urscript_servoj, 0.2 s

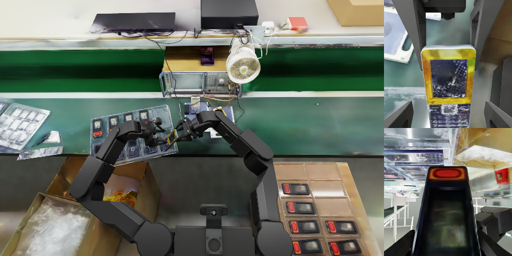R joints -84 2 70 -50 89 -58 -50, 487 164 898, -23 85 -48, -96 -26 0, 53. L joints 87 -57 -73 83 103 -48 -62, 471 221 913, 19 -74 -65, -97 -26 0, 64. Camera -123 48 1860, 56 3 -83, 2 -100 -3
servoj([-1.4661, 0.0389, 1.2165, -0.8749, 1.5539, -1.0146, -0.8770]) # right
rq_move(119) # right
servoj([1.5253, -0.9959, -1.2737, 1.4472, 1.8035, -0.8349, -1.0859]) # left
rq_move(92) # left

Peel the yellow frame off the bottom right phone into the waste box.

rq_move(148) # right
servoj([1.5088, -0.9826, -1.2732, 1.4575, 1.7729, -0.8201, -1.0586]) # left
rq_move(91) # left
